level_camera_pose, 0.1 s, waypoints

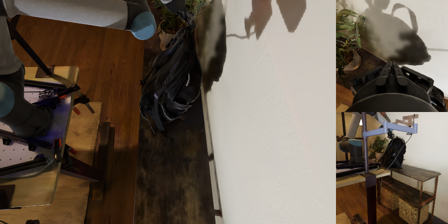R 101 514 662, 58 81 6, 46 -27 -84, 5. Camera 903, 0 90 44, 100 0 0
R525628415558581506546473416005

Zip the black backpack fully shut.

R524631418558581504552468421000
